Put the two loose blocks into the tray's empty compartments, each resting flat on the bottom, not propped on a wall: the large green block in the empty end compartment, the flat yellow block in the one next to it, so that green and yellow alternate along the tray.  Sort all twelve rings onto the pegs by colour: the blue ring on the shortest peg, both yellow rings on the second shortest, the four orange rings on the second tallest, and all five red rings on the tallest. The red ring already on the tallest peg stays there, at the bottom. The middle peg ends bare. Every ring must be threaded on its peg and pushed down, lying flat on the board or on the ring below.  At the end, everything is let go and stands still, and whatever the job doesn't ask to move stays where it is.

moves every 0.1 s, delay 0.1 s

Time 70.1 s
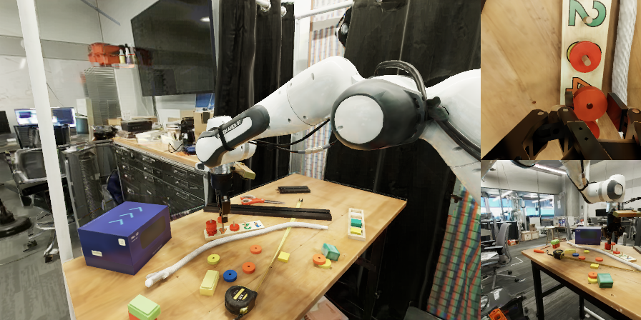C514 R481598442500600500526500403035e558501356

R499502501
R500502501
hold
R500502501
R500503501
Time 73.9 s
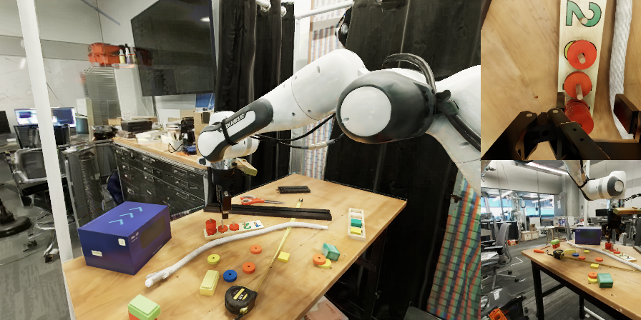C514 R483591441497600500525501403050e562496353

R549498472499500497500
R550501473
R551501473
R550499474
R550498474502499498500
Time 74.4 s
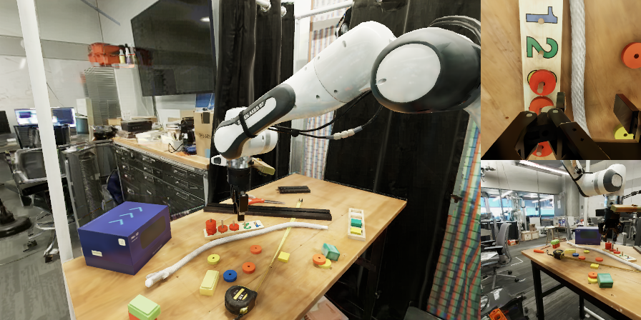C514 R498591431498600498525498403050e571486346

R549497475503499498500
R549497476503499498500
R549497476503499498500
R549497477503499498500
R549496478503500498500
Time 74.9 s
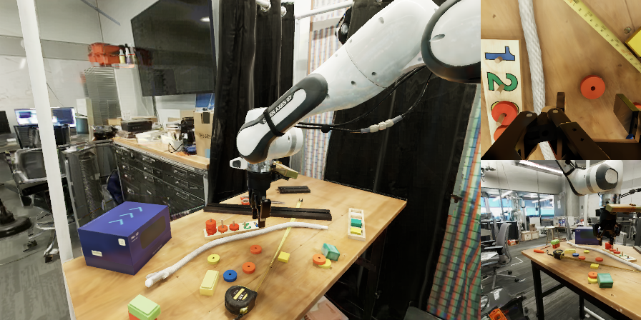C514 R513592421499600498525498403050e582477337

R548496478
R547496479
R547496479
R547495480
R546495480
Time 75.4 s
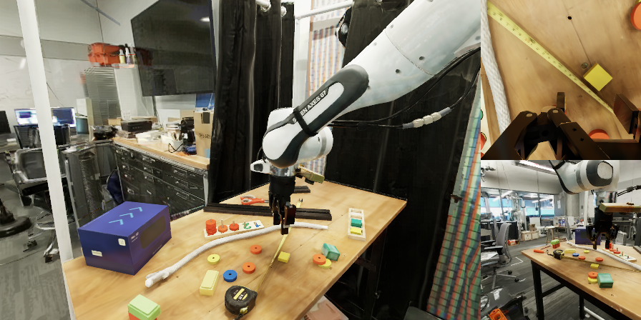C514 R529592411499600498525498403050e593472328

R546495481
R533495488
R531497490
R528499493
R527501494
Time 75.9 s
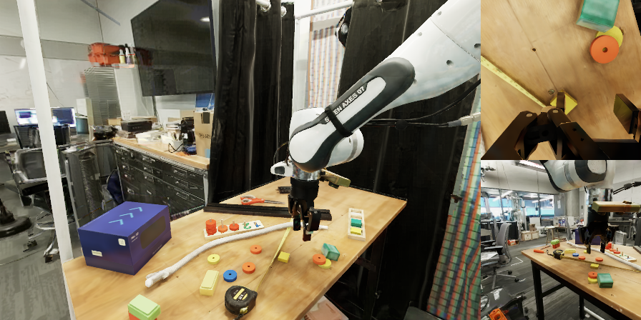C514 R541592403499600498525498403050e603470319

R521500499
R517500501
R515501503
R514502504
R514502505
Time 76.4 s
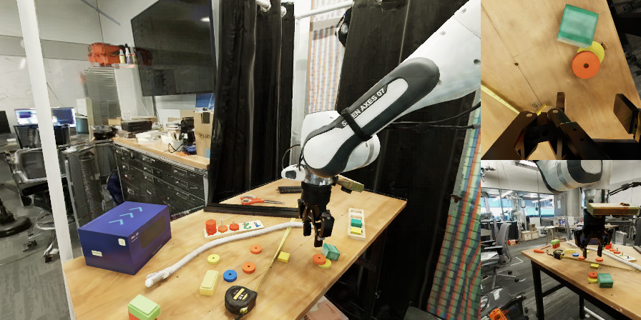C514 R546594399499600498525498403050e607469316

R513502506
R513501507
R512501507
R512501507
R509499508
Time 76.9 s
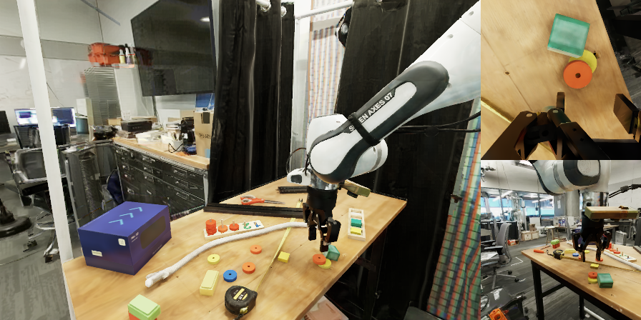C514 R549596397499600498525498403050e608469314

R507498509
R506496511
R505496511
R505496512
R505496512
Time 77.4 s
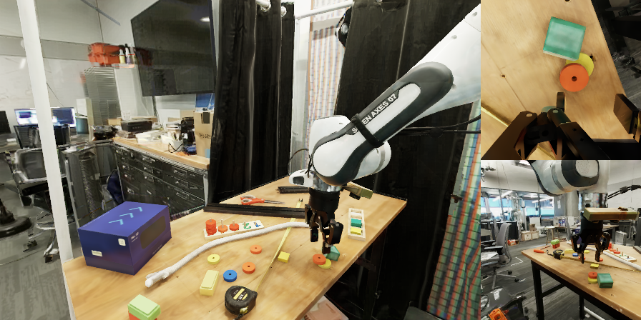C514 R550596397499600499525499403050e609469314

R504496510
R501497508
R499497506
R498498504
R498499502
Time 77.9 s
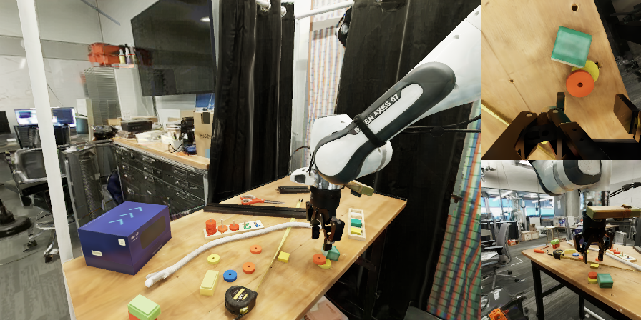C514 R551595399500600501526501403050e609469314

hold
hold
R500502499
R500502499
R500502499
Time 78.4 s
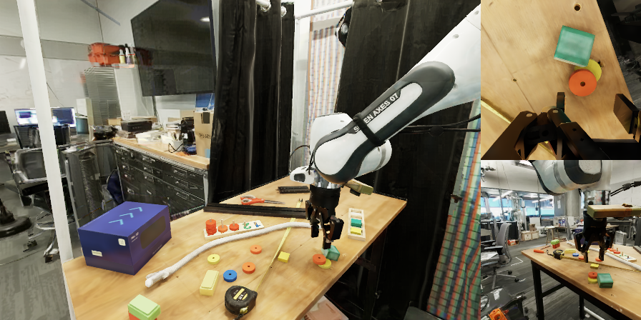C514 R551595400500600501525501403050e609469314

hold
hold
hold
hold
R499499498
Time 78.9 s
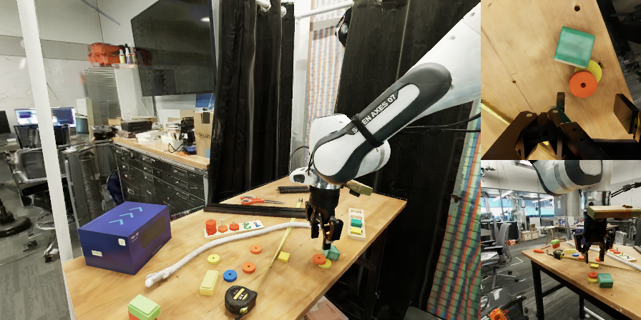C514 R551596400500600500525500403050e608469315

R499499498
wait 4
R500509500
R500517501
R500523501
R499526502
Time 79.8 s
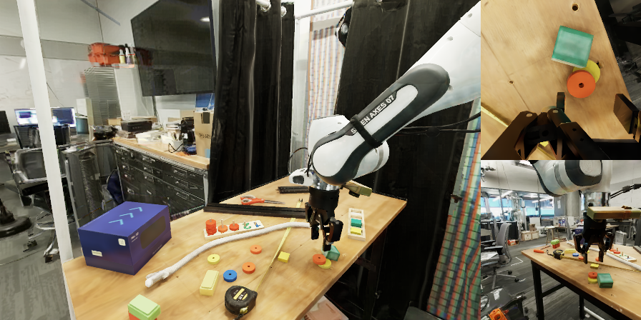C514 R552598399502600499525499403050e607469316

R498525503
R498522502
R498519502501500503500
R498514501501500503500
R498512500501500504500
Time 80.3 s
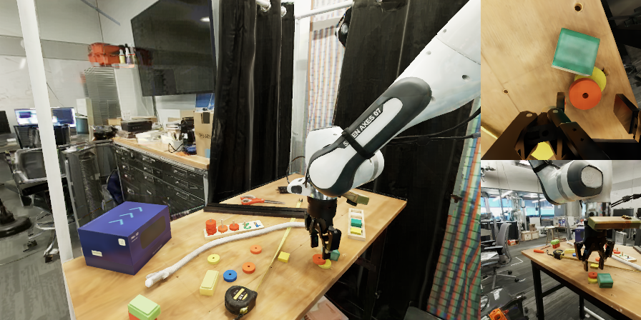C514 R552604400503600499525498403050e603470320

R497512500501500504500
R497511500501500504500
R497511500501499504500
R497510499501500504500
R497509499501500504500
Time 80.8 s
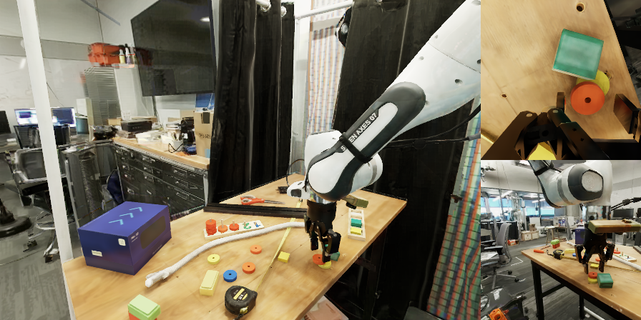C514 R552606400504600499525498403050e602470322

R497508499501500504500
R497507499501500504500
R497506499501500505500
R497505499501500505500
R498505499501500505500
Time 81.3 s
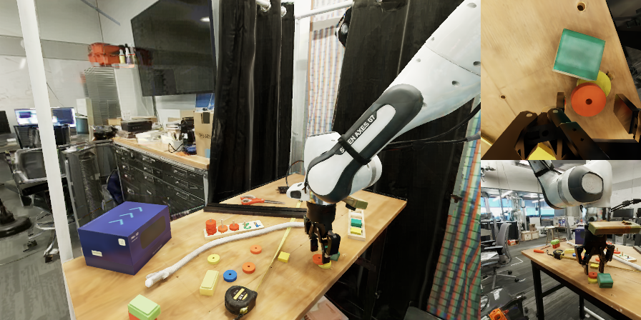C514 R551607400503600499525498403050e601470322

R499505499501499504471
R499503499501499502471
R499501499501499501474
R499499500500500501484
R499499499500500500486
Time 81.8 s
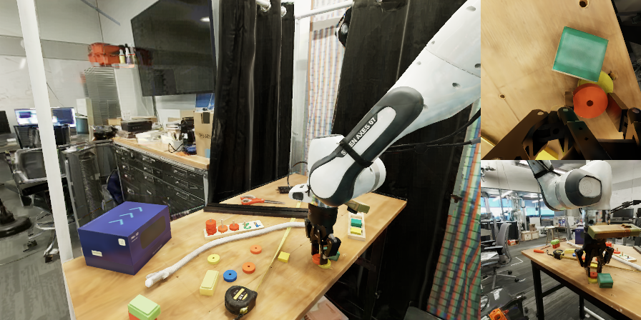C514 R551608400500600500526500403035e602470322

R500499499500500500486
R500499500500500500486
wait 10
R500478500
R499458501
R493449504
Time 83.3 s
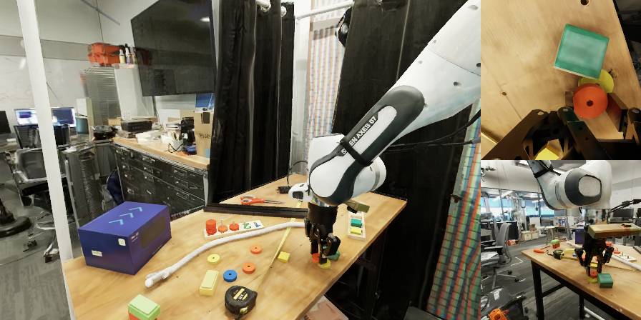C514 R550605400499600500526500403035e603470321

R488446507
R480458512
R474472515499500497490
R468486519499501496490
R463496522498501495490
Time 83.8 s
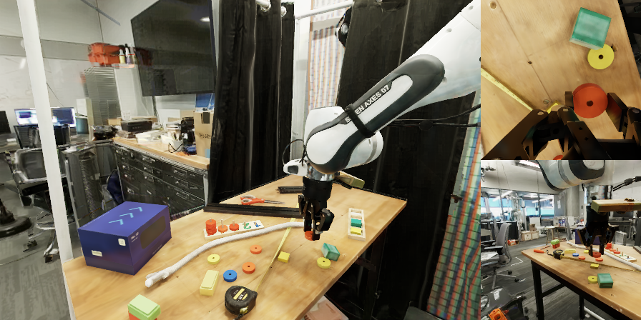C514 R544589404496600502527503404035e606470317

R459502524497502495490
R456505526497502496490
R454506527497502496490
R454506528497502496490
R454506528497502496490
